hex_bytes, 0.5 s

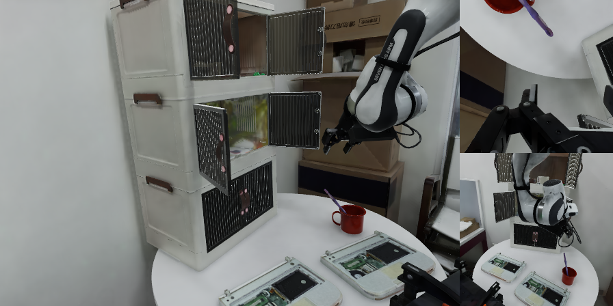R 341 260 904, -15 83 53, -98 -6 -18, 70. Camera 580, -2 26 97, 100 6 0

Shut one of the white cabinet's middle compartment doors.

58C8EE9127D17D476B32B
